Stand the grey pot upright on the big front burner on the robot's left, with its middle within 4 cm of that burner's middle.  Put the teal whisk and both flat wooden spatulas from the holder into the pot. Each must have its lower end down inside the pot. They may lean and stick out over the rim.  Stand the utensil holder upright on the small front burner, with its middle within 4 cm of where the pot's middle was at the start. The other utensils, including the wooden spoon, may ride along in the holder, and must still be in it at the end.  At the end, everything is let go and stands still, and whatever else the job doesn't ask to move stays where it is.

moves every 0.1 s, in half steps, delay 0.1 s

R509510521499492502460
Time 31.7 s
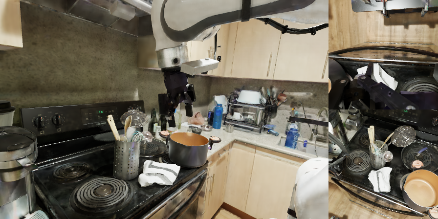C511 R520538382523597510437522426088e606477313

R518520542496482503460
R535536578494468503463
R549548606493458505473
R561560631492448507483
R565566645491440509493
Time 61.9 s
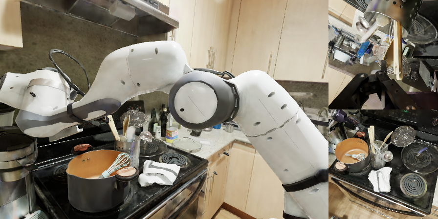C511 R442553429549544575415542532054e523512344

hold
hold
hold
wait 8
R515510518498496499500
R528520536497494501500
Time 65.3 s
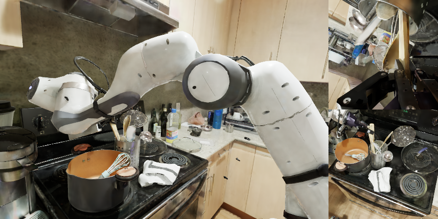C511 R449553442544546577411537528011e531502348

R492384502499502511490
R506372501499502518490
R518362501500502525490
R530356500499502531490
R538354500497502535490
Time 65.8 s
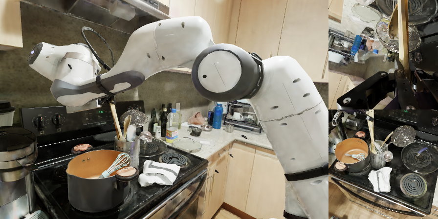C511 R450528443538548579407524529011e537496347

R549364495496500537490
R557374488498500538490
R554408484497500530490
R547436480498500524490
R529474484497500514490
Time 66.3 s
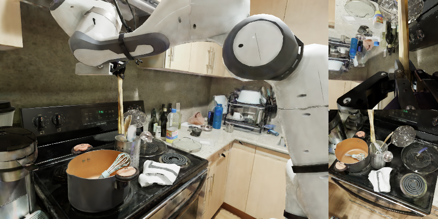C511 R459502443527554580405503530011e549487344

R513500489496500507490
R503514495495500504490
R497518496
R497514496
R497510496
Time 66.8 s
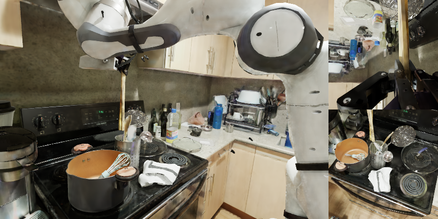C511 R461501442525554580405501530011e553484343

R499504497
hold
hold
hold
hold
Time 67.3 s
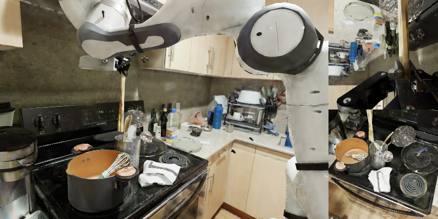C511 R461502442525556579405500530011e554484343

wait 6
R508508489492506507490
R515516476485512515490
R531534451474522527490
R544546431465530535490
R558572411458536543490
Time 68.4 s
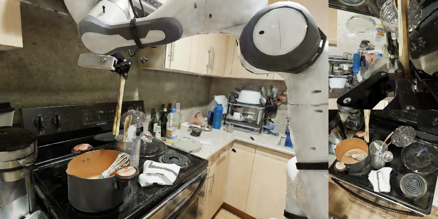C511 R463507436523568570408493537011e557482343

R565592401457538545490
R571620407459538542490
R571642416463534539490
R569662433467530535490
R569674444471528532490
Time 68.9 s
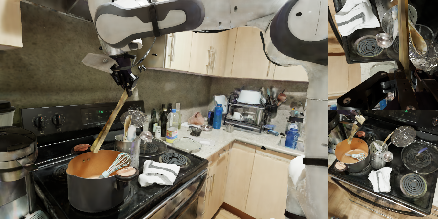C511 R471528421514589544422483560011e569478339

R568678455475526530490
R565678460477524526490
R560670462478522524490
R554662463479522525490
R543632467484518521490
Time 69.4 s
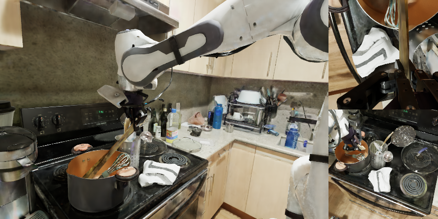C511 R480561415503596528434481572011e579475337

R536606472487514516490
R525572479493510510490
R514552487496508507490
R508526493497506505490
R504512497
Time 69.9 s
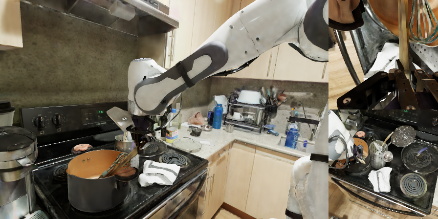C511 R484577411498597523439481577011e581475336

R505504498
R505504498
R504502500500502500530
R506502501500502500530
R506500501500502500528
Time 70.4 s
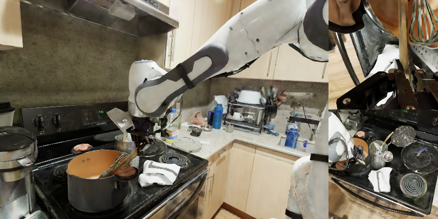C511 R484578411498597522439481577021e581475336

R506500501500502500519
R504498500500502500509
R504500500
R504500500
R504500500
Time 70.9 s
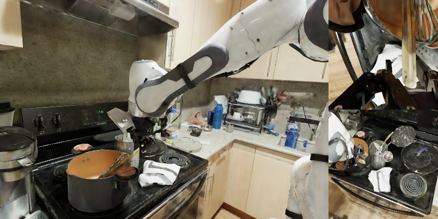C511 R484578411498597522439481577040e581475336

R504500500
hold
hold
hold
hold
R500476496500496500500
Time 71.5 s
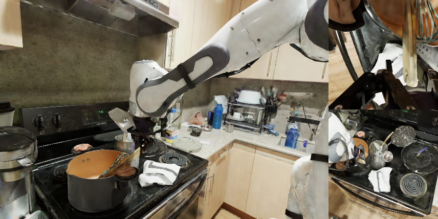C511 R484578411498597522440481577040e582475336

R501452494499494497500
R498410495497484496500
R495376497497474494500
R469356520496452491500
R447354539495436488500
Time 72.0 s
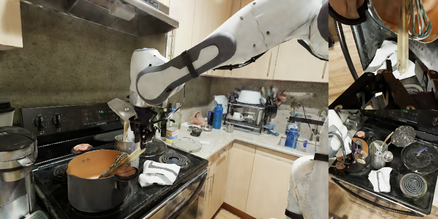C511 R483563411496597522432481571040e584474335

R426380560494424485500
R411412575492418482500
R400466587493416480500
R390508593491416479500
R387552595494416478500
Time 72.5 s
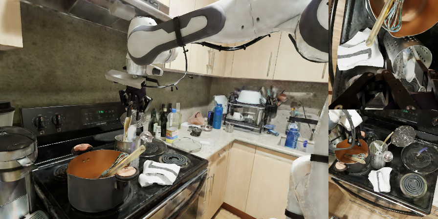C511 R472544421492598518405487530040e576477340

R388578596493416480500
R399590589493424480500
R412592582493432483500
R428576566493446487500
R441560550493456492500
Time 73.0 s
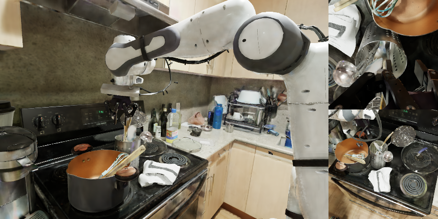C511 R457559435495599514401498486040e557484351

R459536533494472494500
R473518520493482496500
R485508510495490497500
R490504506494492499500
R493506505494494499500
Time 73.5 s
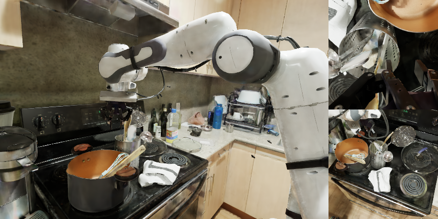C511 R453562438496599514403499476040e551489356

R493508505494494499500
R493510508495496497500
R494510506
R494508503
R495502502
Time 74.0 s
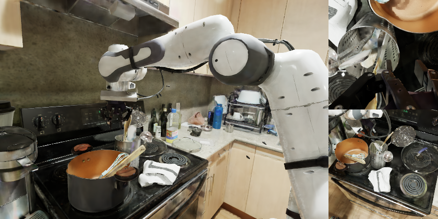C511 R452564439497599511403500474040e549491357

hold
R501496498
R504496497
R504498497
R504500497
